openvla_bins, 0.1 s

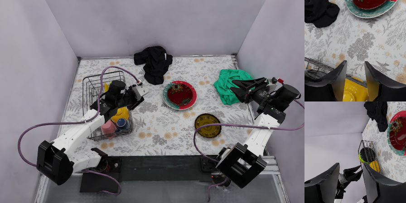R 369 -75 790, -45 -66 60, 16 61 78, 42. L -68 -14 898, 64 -22 74, 50 84 -19, 32. Camera 960, -3 -51 -86

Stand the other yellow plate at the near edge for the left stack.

128 128 128 128 128 128 120 118 124 127 123 127 120 89
